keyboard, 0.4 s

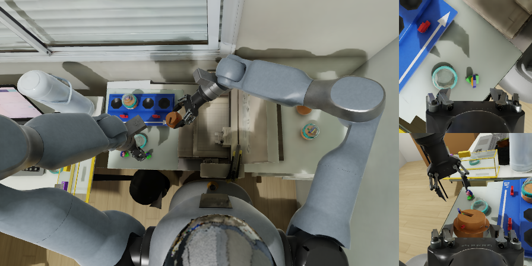R -138 840 242, -71 60 -38, -27 27 93, 64. L -281 894 139, -1 100 -1, 59 0 -80, 73. Camera 1002, -4 97 22, 100 5 0

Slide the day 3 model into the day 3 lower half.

R> x41 L> d2 f11 s7 i1 q1
